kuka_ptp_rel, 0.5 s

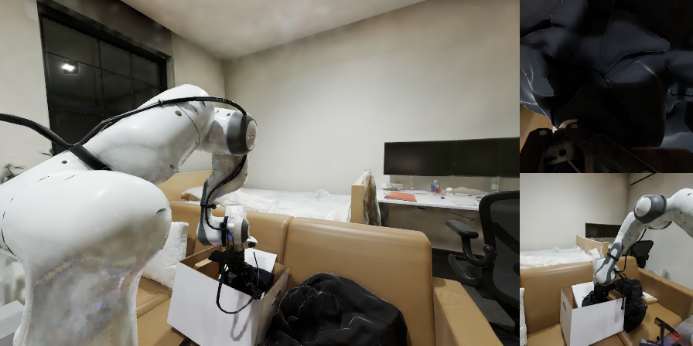R joints 1 51 12 -109 -21 157 28, 566 146 186, -3 1 -100, -1 100 1, 85. Camera -121 -304 721, 90 44 -8, 44 -90 -1

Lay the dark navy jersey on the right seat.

PTP_REL {A1 0.16, A2 0.80, A3 -0.23, A4 0.45, A5 0.14, A6 0.40, A7 -0.11}
